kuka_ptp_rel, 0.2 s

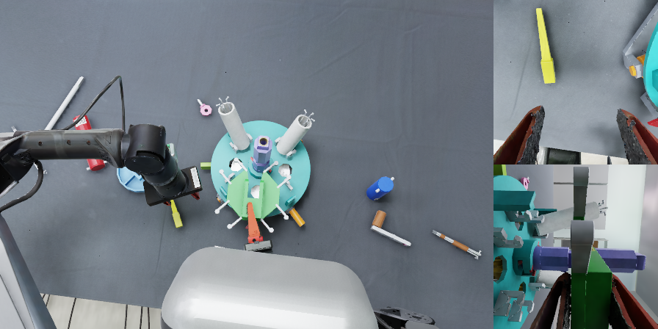R joints -30 166 -53 -158 -83 -23, 302 25 148, 96 27 -2, 2 1 100, 22. L joints -27 137 -55 6 81 -104, 318 173 110, -14 -15 -98, 38 -92 8, 51. Camera 159 23 1027, 26 3 -96, 10 -99 0

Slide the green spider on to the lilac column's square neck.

R: PTP_REL {A1 0.50, A2 0.28, A3 -1.08, A4 -0.24, A5 -0.53, A6 1.39}
R: GRIP(8.3)
L: PTP_REL {A1 1.13, A2 -0.21, A3 -1.92, A4 -0.20, A5 0.06, A6 1.60}
L: GRIP(52.0)
